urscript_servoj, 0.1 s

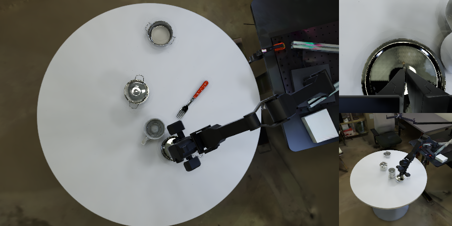R joints 16 143 93 -8 1 0, 540 149 56, 51 13 -85, 26 -97 1, 1. Camera 546 57 1468, -1 -3 -100, -99 17 0
servoj([0.2735, 2.5016, 1.6244, -0.1410, 0.0172, 0.0067])
rq_move(252)

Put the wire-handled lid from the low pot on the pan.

servoj([0.2681, 2.5286, 1.6276, -0.1163, 0.0105, -0.0028])
rq_move(254)
